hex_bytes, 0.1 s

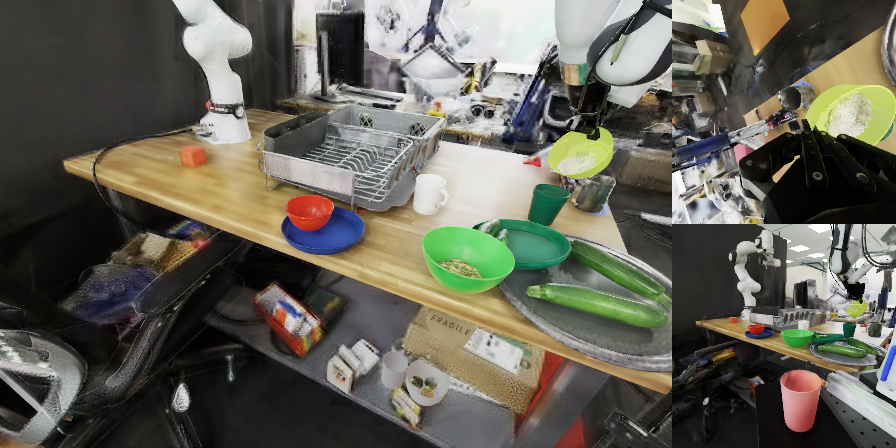R 572 198 709, 57 78 25, -66 62 -42, 4. Camera 412, 2 53 84, 100 -3 0

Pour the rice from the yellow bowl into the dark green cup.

80081582789381D7F3FFB
